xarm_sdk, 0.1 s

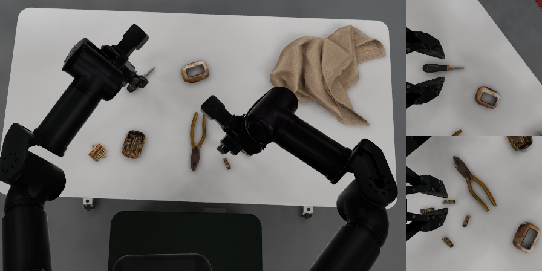R 413 -135 42, 11 13 -99, 74 -67 -1, 25. L 610 136 58, 23 -23 -94, -70 -72 0, 43. Camera 180 -61 1291, 20 0 -98, 2 -100 0
right.set_servo_cartesian([412.6, -134.6, 42.3, -179.6, -9.8, 47.8])
right.set_gripper_position(223)
left.set_servo_cartesian([610.1, 135.8, 58.0, 179.9, -19.2, -44.1])
left.set_gripper_position(387)

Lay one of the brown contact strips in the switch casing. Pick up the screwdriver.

right.set_servo_cartesian([412.6, -134.0, 42.0, -179.6, -9.7, 47.8])
right.set_gripper_position(214)
left.set_servo_cartesian([610.3, 135.7, 58.4, 180.0, -19.2, -44.2])
left.set_gripper_position(370)
